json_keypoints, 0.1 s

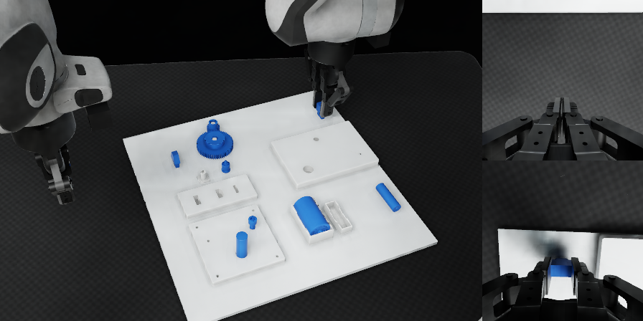R 657 -191 39, 0 0 -100, -94 -34 0, 20. L 409 208 109, 0 0 -100, -95 -31 0, 1. Camera -119 -2 700, 70 -4 -72, -5 -100 0
{"right": {"points": [656.8, -191.6, 158.8, 676.0, -184.8, 38.9, 638.6, -198.0, 38.7]}, "left": {"points": [408.8, 207.7, 229.4, 398.7, 204.3, 109.4, 418.9, 210.9, 109.4]}}

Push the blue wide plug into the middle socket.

{"right": {"points": [640.4, -175.0, 183.5, 649.6, -172.1, 63.5, 630.6, -178.9, 63.6]}, "left": {"points": [408.6, 207.7, 229.4, 399.2, 204.5, 109.4, 418.2, 210.7, 109.4]}}
